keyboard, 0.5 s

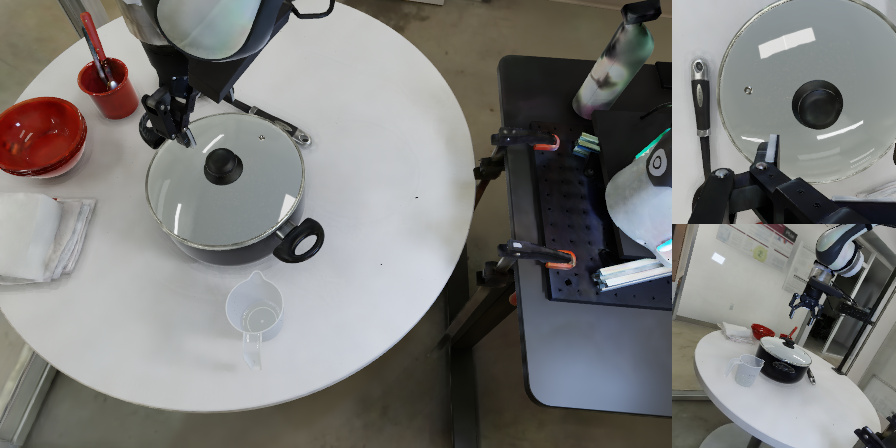R -166 526 419, 1 100 0, -49 0 -87, 82. Camera 775, 0 89 45, 100 0 0

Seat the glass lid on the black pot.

esc
